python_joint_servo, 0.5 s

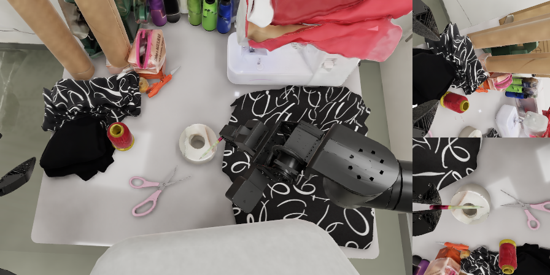R joints -84 -49 106 -134 20 24 45, 372 5 135, 28 46 -84, 35 76 54, 6. L joints 32 7 61 -141 2 44 -78, 270 439 189, 77 -33 -55, -39 -92 0, 92. Camera 162 17 822, 28 4 -96, 15 -99 0
right.servo_j([-1.460, -0.862, 1.859, -2.330, 0.348, 0.422, 0.785])
right.gripper.move(0.006)
left.servo_j([0.556, 0.122, 1.071, -2.457, 0.032, 0.774, -1.360])
left.gripper.move(0.092)

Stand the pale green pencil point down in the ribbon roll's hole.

right.servo_j([-1.772, -0.502, 2.193, -2.284, 0.817, 0.321, 0.834])
right.gripper.move(0.000)
